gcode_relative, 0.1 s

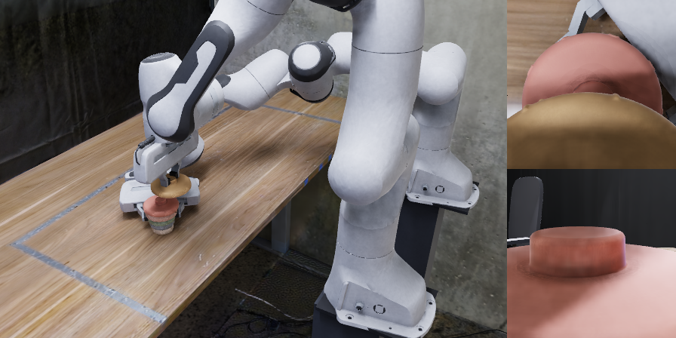R 507 269 36, -64 74 -21, 76 66 0, 65. L 460 278 160, 0 0 -100, 6 -100 0, 21. Camera -216 1042 757, 44 -75 -50, -86 -51 0

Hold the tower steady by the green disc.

T1 G91 G1 X0.0 Y0.0 Z0.0 A0.0 B0.0 C0.0 S60.8
T2 G91 G1 X7.3 Y0.2 Z-7.2 A0.0 B0.0 C0.0 S16.4
